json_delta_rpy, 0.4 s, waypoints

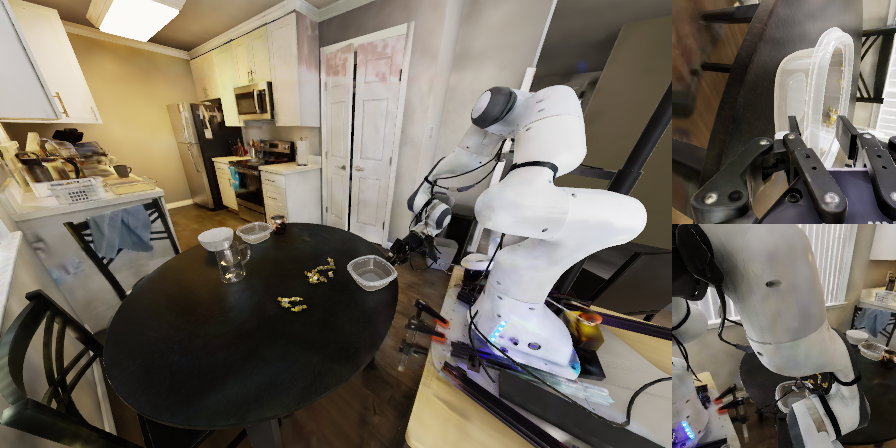R 367 -158 62, 41 78 -47, 22 41 88, 38. Camera 137 582 573, 51 -75 -41, -82 -57 1

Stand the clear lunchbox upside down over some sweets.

{"arm": {"position": {"x": 3.0, "y": 0.0, "z": -6.8}, "rotation": {"roll": -0.3, "pitch": -0.4, "yaw": 0.5}, "grip": 0.43}}
